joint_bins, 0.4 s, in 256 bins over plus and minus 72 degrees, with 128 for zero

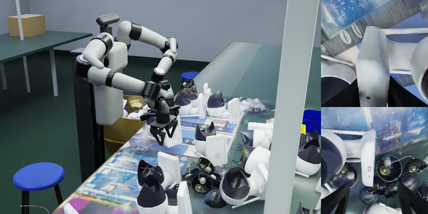R joints -51 71 -48 -90 -41 -63 -47, 407 -325 212, 6 15 -99, 28 94 16, 63. L joints -64 32 -89 -123 -14 56 -54, 330 -20 154, 13 -7 -99, -86 49 -15, 27. Camera 860 -1660 869, -32 89 -34, 94 34 0

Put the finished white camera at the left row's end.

128 128 128 128 128 128 128 181 129 160 129 121 131 116 136 0
